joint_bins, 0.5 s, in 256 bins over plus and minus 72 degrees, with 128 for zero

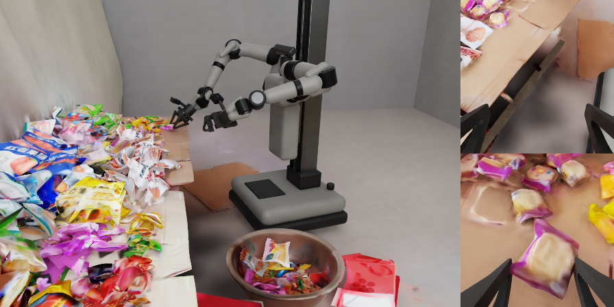R joints -104 35 -123 -93 128 -13 19, 512 -178 46, 77 5 -63, 8 -100 2, 57. L joints -60 91 -57 -114 59 5 -54, 423 217 139, 29 -77 -57, -94 -35 0, 89. Camera 901 1768 613, -31 -88 -34, -94 33 0

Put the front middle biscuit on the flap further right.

134 129 129 128 125 125 131 150 128 128 128 128 128 128 128 253
